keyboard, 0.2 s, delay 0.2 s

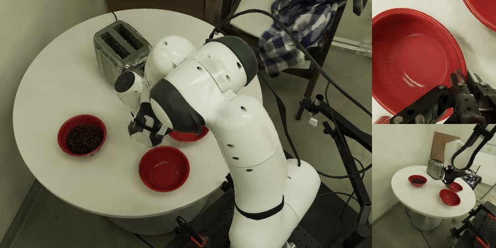R -73 1245 741, 29 95 11, -87 31 -37, 9. Camera 1295, 0 85 52, 100 1 0

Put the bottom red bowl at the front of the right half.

> r23 x9
